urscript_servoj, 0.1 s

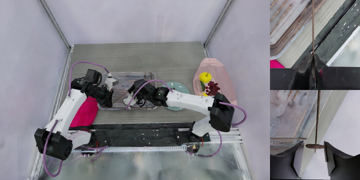R joints 58 86 61 -16 13 -79, 281 13 170, 57 50 -65, 49 42 76, 43. L joints -18 69 62 -67 32 21, 174 167 172, 7 -58 -81, -70 -60 37, 2. Camera -154 37 941, 47 -1 -88, -5 -100 -1
servoj([1.0104, 1.5060, 1.0565, -0.2738, 0.2272, -1.3744]) # right
rq_move(128) # right
servoj([-0.3169, 1.2028, 1.0896, -1.1649, 0.5554, 0.3590]) # left
rq_move(250) # left

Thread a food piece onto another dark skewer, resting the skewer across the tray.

rq_move(131) # right
servoj([-0.3170, 1.2023, 1.0932, -1.1817, 0.5618, 0.3666]) # left
rq_move(255) # left
